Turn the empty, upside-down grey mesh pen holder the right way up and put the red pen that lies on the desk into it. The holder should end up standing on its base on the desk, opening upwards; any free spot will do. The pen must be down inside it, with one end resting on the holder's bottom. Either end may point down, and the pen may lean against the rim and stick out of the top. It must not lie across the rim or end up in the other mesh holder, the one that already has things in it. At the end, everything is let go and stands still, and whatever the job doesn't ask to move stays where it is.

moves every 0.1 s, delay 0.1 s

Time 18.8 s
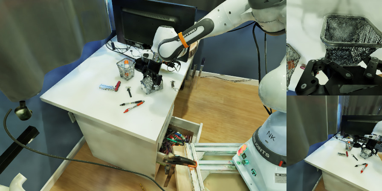C544 R505667439473594480558499418087e607544397

R493490490499498503500
R494489491
R495489492
R498492493
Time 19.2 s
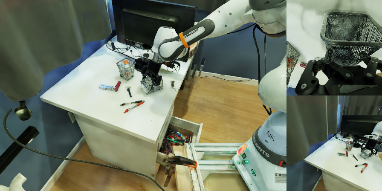C544 R503667438471593479558500419087e608545398

R502495493
R504498495
R505499497
R504499499
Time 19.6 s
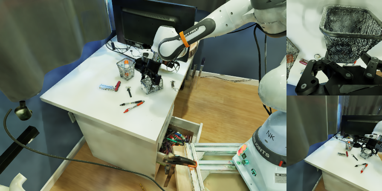C544 R502665437470593478559500419087e609545397

R502499500
hold
hold
hold
R501499500500500499460
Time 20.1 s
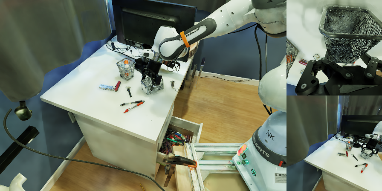C544 R503665436470593478559500419087e609545397

R501499500500500499460
R501500500500500499460
R501501500500500499460
R500501500500500499460
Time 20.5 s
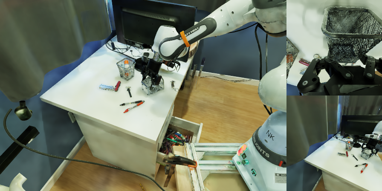C544 R503665436470593478559500420077e609544397

R500501501500501499460
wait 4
R500490501503501495490
R500480501506501491490
R500479502511500486490
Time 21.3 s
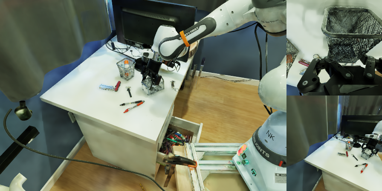C544 R503664436472593478559499419077e608543397

R502481501515499481490
R504489502518499478490
R506495502519499477490
R507499503519499477490
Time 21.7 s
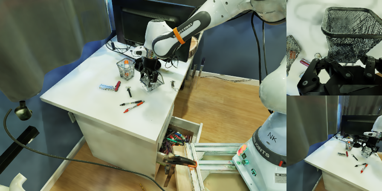C544 R502659436488599489559498419077e598533392

R509502505519499477490
R509505507518500478490
R508506509518500478490
R507508509518499478490
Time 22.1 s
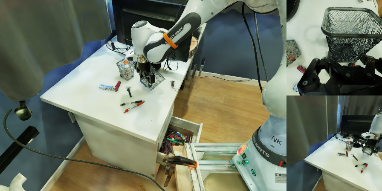C544 R503658435511599506559499419077e583527386

R506510509518499478490
R505513509517499478490
R505515509517499479490
R504518510517498479490
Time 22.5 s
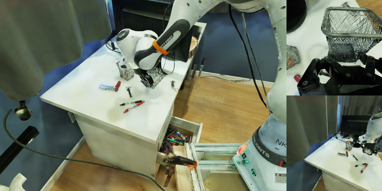C544 R505657436533591523558499419077e571527381

R504522509516498479490
R504527509515499478490
R504530509515499478490
R504533511515499478490
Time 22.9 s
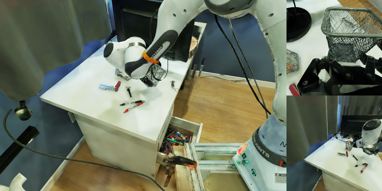C544 R507656437552577537558500419077e559531376

R505535511516499478490
R505538511513499481490
R505540510510499484490
R505539509508499488490
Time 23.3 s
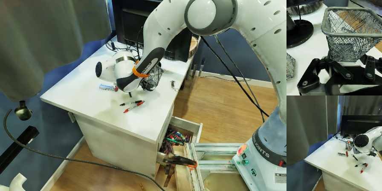C544 R508659438565559547558501419077e549542372

R505534509505499491490
R505532507503499494490
R505531506501499496490
R505531505500499497490
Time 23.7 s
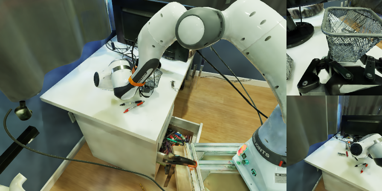C544 R508663439569552550558501419077e544549370

R506532504500498497490
R506532503500498497490
R506531502500498497490
R506529501500498497490
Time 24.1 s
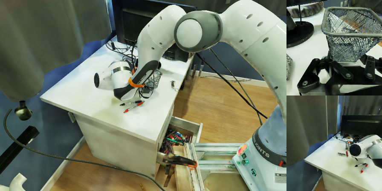C544 R508665440570552550558501418077e544552370

R505527501500498497490
R506525502500498497490
R506524502500498497490
R507524502500498497490
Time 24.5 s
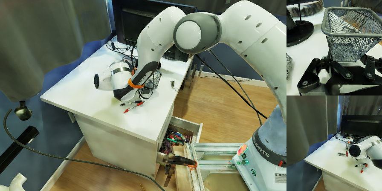C544 R508666440570551550558501418077e543553370

R507523500499499497490
R506520499
R504513499
R501505499
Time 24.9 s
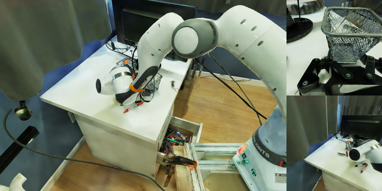C544 R509671441570549552559500419077e543557371

R499502498
R499502497
R499502497
R500502498
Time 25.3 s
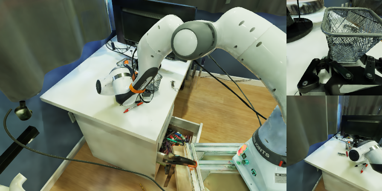C544 R509671441571549551559500419077e543559371

R501502498
R501501498
R501501498
R501501498
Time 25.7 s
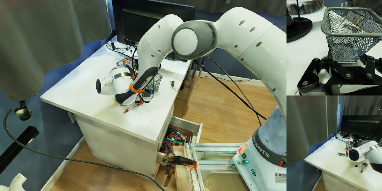C544 R509672441571549551559500419077e543558371

R501501498
R501501498
R501501499500499500514
R501501499500499500511
R501501499500499500511
